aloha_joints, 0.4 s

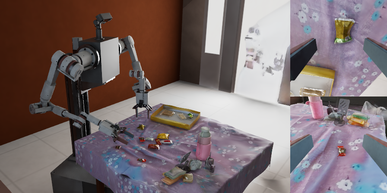R joints 61 -92 -68 -118 50 29 -47, 399 -411 118, 94 -1 -35, 0 -100 3, 78. L joints -116 -108 164 -98 -22 120 2, 328 -28 84, 2 1 -100, -100 -4 -2, 76. Camera 949 -1676 884, -32 88 -34, 94 34 0
[-2.020, -1.882, 2.866, -1.703, -0.390, 2.093, 0.037, 0.98, 1.064, -1.604, -1.185, -2.067, 0.869, 0.506, -0.813, 1.00]

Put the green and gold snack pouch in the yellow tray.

[-1.991, -1.916, 2.874, -1.673, -0.359, 2.085, 0.037, 0.99, 1.066, -1.604, -1.182, -2.064, 0.869, 0.505, -0.812, 1.00]
